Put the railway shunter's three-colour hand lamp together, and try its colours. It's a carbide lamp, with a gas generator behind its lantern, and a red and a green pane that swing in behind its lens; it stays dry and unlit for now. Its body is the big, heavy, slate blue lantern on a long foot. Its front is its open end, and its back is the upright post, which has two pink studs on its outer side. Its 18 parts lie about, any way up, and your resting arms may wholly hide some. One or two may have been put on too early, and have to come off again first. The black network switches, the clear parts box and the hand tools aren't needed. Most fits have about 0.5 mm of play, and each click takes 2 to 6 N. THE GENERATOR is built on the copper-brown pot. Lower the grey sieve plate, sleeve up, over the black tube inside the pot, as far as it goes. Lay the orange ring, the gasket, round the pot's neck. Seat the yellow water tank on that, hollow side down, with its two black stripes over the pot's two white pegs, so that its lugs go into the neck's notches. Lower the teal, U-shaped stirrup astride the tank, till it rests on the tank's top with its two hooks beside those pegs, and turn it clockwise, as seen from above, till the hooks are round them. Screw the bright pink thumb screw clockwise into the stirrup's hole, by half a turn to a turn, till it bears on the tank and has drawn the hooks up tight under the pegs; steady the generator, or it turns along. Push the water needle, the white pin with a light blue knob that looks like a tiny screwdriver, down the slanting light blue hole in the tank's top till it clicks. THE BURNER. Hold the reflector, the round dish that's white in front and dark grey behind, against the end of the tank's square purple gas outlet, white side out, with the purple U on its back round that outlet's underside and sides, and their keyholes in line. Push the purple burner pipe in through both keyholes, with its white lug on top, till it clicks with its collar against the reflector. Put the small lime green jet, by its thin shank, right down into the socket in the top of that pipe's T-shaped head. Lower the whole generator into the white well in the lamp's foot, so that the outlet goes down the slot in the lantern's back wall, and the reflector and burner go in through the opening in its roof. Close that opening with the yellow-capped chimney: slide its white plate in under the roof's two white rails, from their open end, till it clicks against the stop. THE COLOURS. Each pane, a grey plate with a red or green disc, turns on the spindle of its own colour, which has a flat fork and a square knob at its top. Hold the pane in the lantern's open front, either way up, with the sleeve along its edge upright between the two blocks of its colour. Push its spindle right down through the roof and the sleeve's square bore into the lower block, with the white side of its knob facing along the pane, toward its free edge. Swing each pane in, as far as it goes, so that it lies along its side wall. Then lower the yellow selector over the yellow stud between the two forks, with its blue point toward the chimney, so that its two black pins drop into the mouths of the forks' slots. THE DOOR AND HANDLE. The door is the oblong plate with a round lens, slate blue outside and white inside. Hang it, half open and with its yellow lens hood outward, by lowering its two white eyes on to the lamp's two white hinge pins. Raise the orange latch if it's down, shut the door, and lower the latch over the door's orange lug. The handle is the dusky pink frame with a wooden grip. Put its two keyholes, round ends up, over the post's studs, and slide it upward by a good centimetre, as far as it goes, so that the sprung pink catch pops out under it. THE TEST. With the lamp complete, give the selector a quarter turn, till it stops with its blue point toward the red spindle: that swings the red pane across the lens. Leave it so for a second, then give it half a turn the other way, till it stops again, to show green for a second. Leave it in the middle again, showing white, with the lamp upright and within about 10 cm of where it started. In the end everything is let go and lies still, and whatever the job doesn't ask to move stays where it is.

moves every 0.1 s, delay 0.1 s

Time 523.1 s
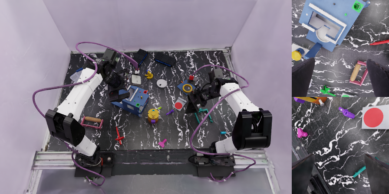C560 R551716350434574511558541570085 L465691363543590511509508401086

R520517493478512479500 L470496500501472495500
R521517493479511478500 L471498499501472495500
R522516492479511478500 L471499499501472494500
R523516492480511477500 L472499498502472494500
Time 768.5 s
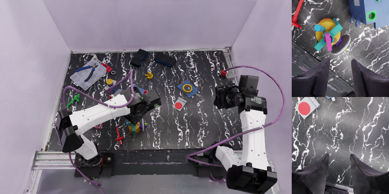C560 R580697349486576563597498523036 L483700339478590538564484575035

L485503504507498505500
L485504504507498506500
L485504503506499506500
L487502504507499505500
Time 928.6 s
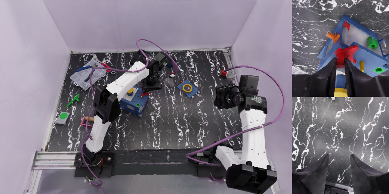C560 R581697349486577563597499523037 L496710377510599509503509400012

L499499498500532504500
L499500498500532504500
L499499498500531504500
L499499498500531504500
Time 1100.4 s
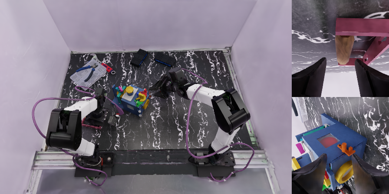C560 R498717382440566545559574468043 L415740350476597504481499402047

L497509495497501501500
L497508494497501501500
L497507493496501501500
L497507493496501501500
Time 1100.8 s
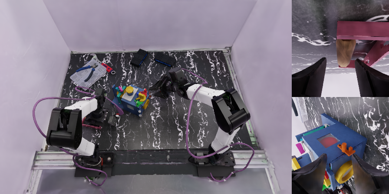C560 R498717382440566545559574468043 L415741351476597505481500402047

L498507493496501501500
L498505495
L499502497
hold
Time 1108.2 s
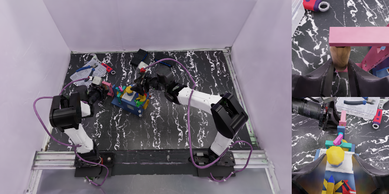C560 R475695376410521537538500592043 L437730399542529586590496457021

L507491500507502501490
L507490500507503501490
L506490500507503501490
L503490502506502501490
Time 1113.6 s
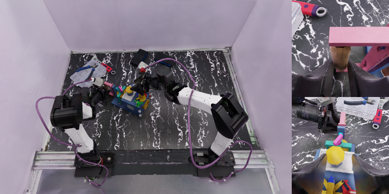C560 R475695376410521537538500592043 L440728399542525587590499457021

L506496499501503499490
L506497499501503499490
L506497499501503499490
L505497499500503499490
L505497499501503499490
L505497499501503499490
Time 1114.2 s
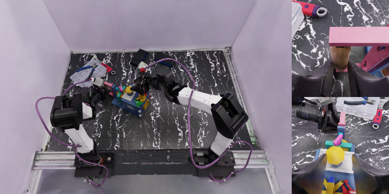C560 R475695376410521537538500592043 L440728399541525588590499457021

L505498499501503499490
hold
L497500501
L497500501
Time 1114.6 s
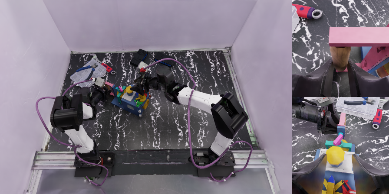C560 R475695376410521537538500592043 L442727398544524586589499455021

L497500501
L497500501
L497500501
L498500501
L498501501
L498502501
L498502501
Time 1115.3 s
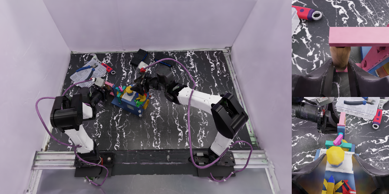C560 R475695376410521537538500592043 L442727398545523586589499454021

L498503501
L498503501
L498503501
L501500500
L504497499499501499490
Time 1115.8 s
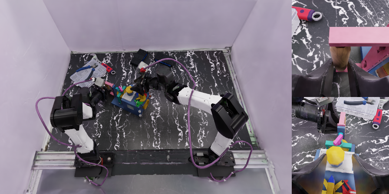C560 R475695376410521537538500592043 L442726398545522586589499454021

L505495499
L506493499
L506490499
L505488500500501499490
L505486501
L505483502502502499490
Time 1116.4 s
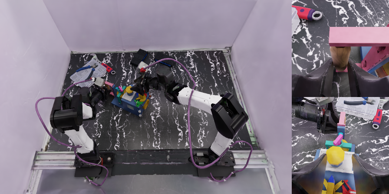C560 R475695376410521537538500592043 L442726398545523586589499454021

L505481503503502499490
L504480504504502499490
L504482504503501499490
L504483504503501499490
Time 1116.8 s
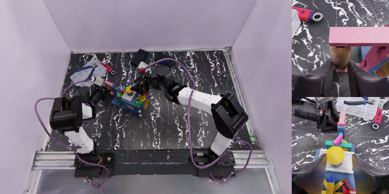C560 R475695376410521537538500592043 L442725398545523586589499454021

L504483504503502499490
L504484504503502499490
L504484504503502499490
L504484504503502499490
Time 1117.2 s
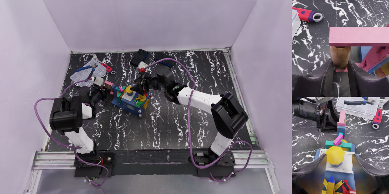C560 R475695376410521537538500592043 L442725398545523586589499454021

L504485504503501499490
L504487504503501499490
L504487503504501499490
L504487504504501499490
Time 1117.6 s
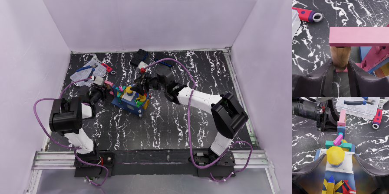C560 R475695376410521537538500592043 L442724398545524586589498454021

L504487504504501499490
L504487504505501499490
L504488504505501499490
L504488504505501499490
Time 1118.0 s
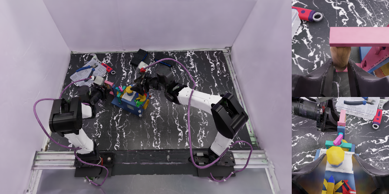C560 R475695376410521537538500592043 L442724398545525586589498454021

L503488504505501499490
L503488504505501499490
L503488503505501499490
L503488503505501499490
L503489503505501499490
L503489503505501499490
L503489503505501499490
L503489503504501499490
L503489503505501499490
L503489503505502499490
L502492502503501500490
L502495502502501500490
L501498501500500500490
L501498501
L501498501
L501498501
L501498501
L501498501
L501498501
L501498501
L501498501
L501498501
L501498501
L501498501
L501498501
L501498501
L501498501
L501498501
L501498501
L501499500500500500527
L500500500500500500527
L500500500500500500525
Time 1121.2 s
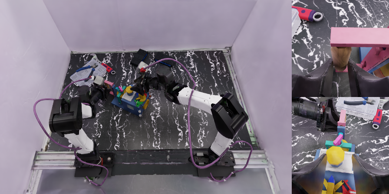C560 R475695376410521537538500592043 L443721398546521586589497454033

L489524495493496503500
L489537493488496504500
L489537493488496504500
L485526486488496504500
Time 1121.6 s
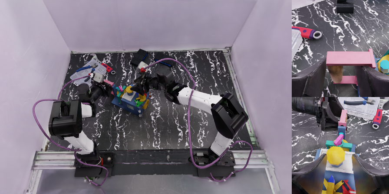C560 R475695376410521537538500592043 L445714400548514587588499452045

L482515480488496504500
L480504474488496504500
L478497470489496504500
L479506477490495504500
L482517485490494504500
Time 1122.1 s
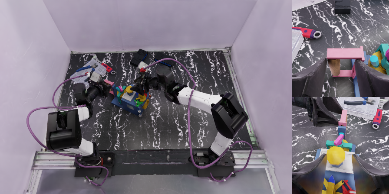C560 R475695376410521537538500592043 L444707394550515585587498450046

L483528492489493504500
L481541494485492504500
L480542495485491504500
L479542495485490504500
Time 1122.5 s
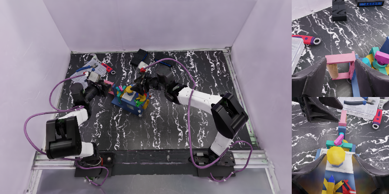C560 R475695376410521537538500592043 L444702393552511584585501447046

L481542495485491504500
L483539495486491503500
L486537494486492502500
L492528493489495501500
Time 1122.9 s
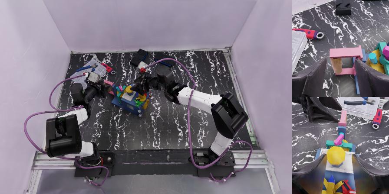C560 R475695376410521537538500592043 L442705393549515586587501450047

L496517493492497500500
L499508496496499500500
L501503497
L502499499
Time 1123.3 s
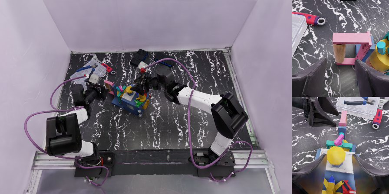C560 R475695376410521537538500592043 L439713392544525586589498455047

L502497499
L502495500
L502495500
L502495500
L502495500
L502496500
L502496500
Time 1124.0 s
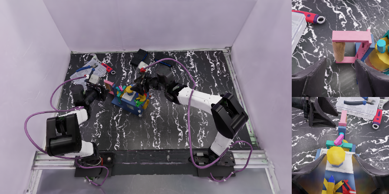C560 R475695376410521537538500592043 L439713392544525586589498455047

L502498500
L502498500
L501499500
hold
hold
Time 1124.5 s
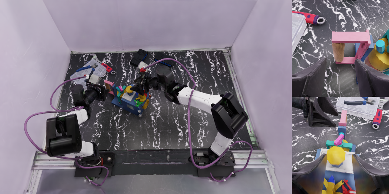C560 R475695376410521537538500592043 L439713391544525586589498455047

hold
hold
hold
hold
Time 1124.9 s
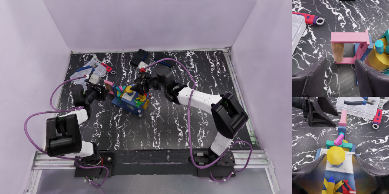C560 R475695376410521537538500592043 L440713391545524586589498454047

hold
hold
hold
R512492502498502497493 L498495500
R524483503495503494493 L497490499498499500500
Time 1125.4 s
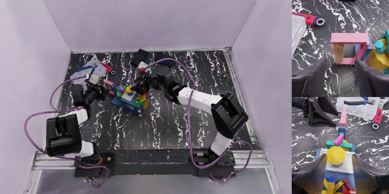C560 R475695376410521537538500592043 L440712392545524586589498454047

R526481503495503493494 L496489499
R519483505493504490500 L491477497493497502500
R508497505489503485500 L485467497489494503500
R502513502488502484500 L486469498489494503500
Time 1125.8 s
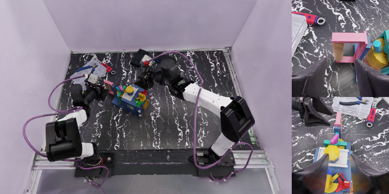C560 R481687377411524540541501591036 L439711390544525586589497455047

R501527504486504480500 L484471489485493505500
R501543503483505476500 L483485478477491506500
R500542502485504479500 L485496479478492505500
R500540499486504478500 L486492471479492507500
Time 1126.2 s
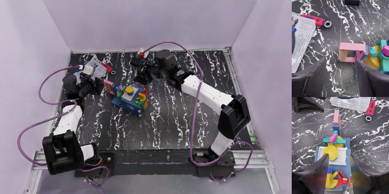C560 R480683380416538539544504590036 L435696390539533586592496460047

R502538496487504477500 L487494462477492507500
R501532497489503480500 L488496464478493507500
R501533495489503479500 L489490460480494508500
R505537492489503478500 L489493454479494508500
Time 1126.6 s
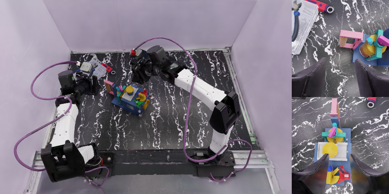C560 R480686380424553538547506588036 L433692382532548582594495466047

R504536493490502478500 L490496452479495508500
R506536490490502477500 L491497448479495509500
R508537488490501476500 L492500445480496509500
R509535488491502477500 L493503445480496509500
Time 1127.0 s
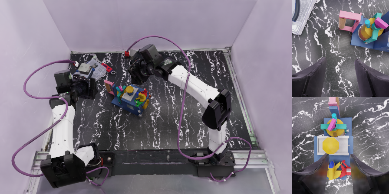C560 R479689378433566535550505587036 L431689371526561575596495471047

R512536484491501474500 L494510451482498508500
R515538481490501471500 L495515459485498507500
R514534484492500476500 L495515471488499505500
R518535481492500474500 L496512481491500504500
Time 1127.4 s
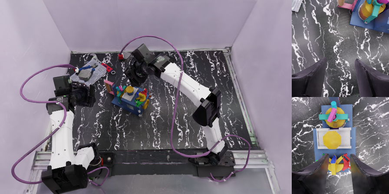C560 R480692376444576532551502586036 L430690360521570568596497474047

R523534479492500474500 L496511487492500503500
R520527482494500476500 L497510490493500503500
R520525482495499479500 L497509491494500503500
R520522483495499481500 L497509492494500503500
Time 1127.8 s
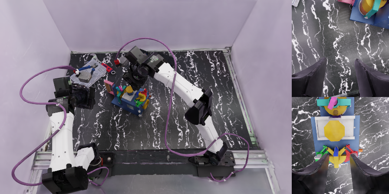C560 R483695372457585529552497586036 L429691358520572567597497474047

R520519486496499483500 L498508493495500502500
R517516489497499485500 L498506495496501501500
R515517488497498486500 L499504497
R514517488497498486500
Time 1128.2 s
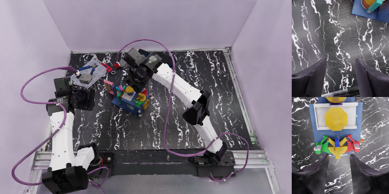C560 R487696368466590527551493586036 L428693356518575563597498474047

R512517490497498487500
R509516493497499489500 L501498501
R508517495497499490500 L501498501
R508517496497499491500 L501498501
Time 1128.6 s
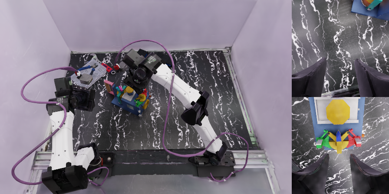C560 R489695366470592526550492586036 L428693355518576562596498474047

R507517495497499492500 L501498501
R506516496498499492500 L501498501
R505516496498499493500 L501498501
R504514497498499494500 L501498501
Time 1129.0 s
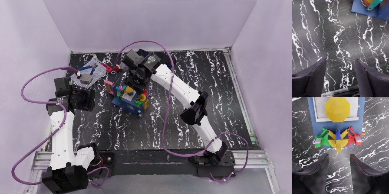C560 R490696366473593526549491586036 L428693355518576562596498474047

R503509498499499496500 L501498501
R502504500 L501498501
L501498501
L501498501
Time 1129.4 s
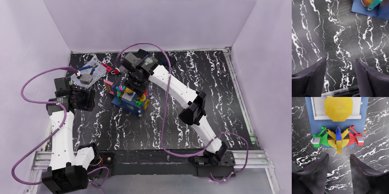C560 R491699365477594524548489587036 L428693355518576562596498474047

L501498501
hold
R499505499499500500500
R498510499498500499500
R497513500
R495509502500499501500
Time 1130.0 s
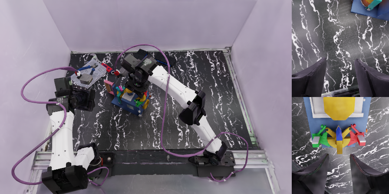C560 R492702364480595522548490587036 L429693355519576562596498473047

R494509502
R492504503501499503500
R491501504502500504500
R491499504502500505500
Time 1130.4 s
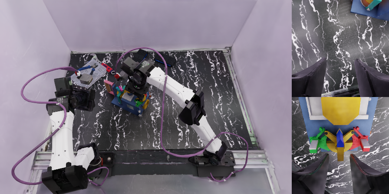C560 R492706364483596520547490588036 L429693355519576562596498473047

R492501503502500504500
R493499503502500504500
R493493503503500505500
R493490503503500506500
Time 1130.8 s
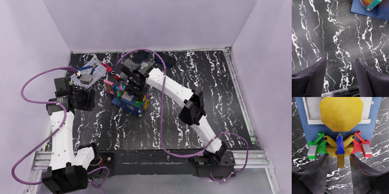C560 R492709364483597519547491588036 L429693355519576562596498474047

R494489502503500505500
R494486502503500505500
R494484502503500506500
R495484502503500506500
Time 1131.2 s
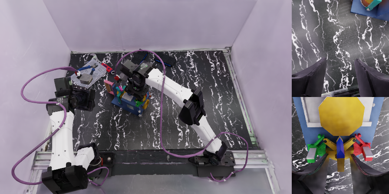C560 R492711365484597519547491588036 L429693355519576562596498474047

R495485502503500505500
R497487501502500504500
R498493500
R499498500
